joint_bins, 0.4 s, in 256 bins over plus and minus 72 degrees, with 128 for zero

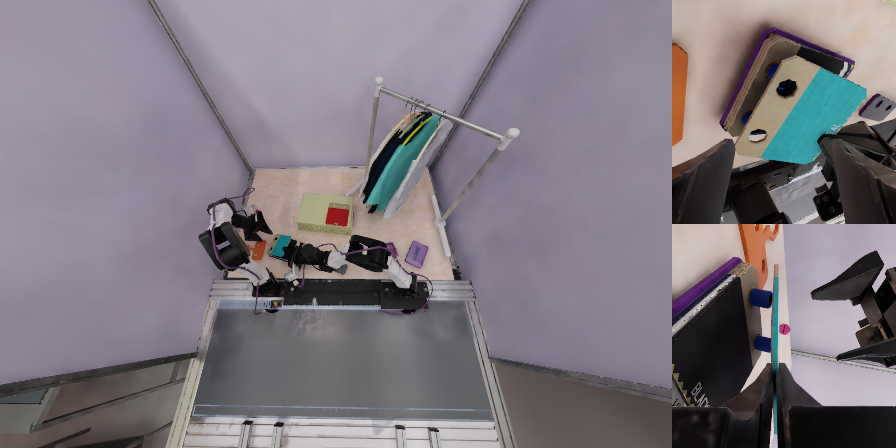R joints 74 129 67 47 -7 -91, 172 260 73, 14 96 -26, 8 25 97, 4. L joints 31 96 69 -71 30 15, 235 358 108, 15 -49 -86, 27 -82 51, 69. Camera -164 -15 962, 47 3 -88, 1 -100 -3

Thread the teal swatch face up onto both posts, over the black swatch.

128 128 128 128 128 128 0 128 128 128 128 128 128 195
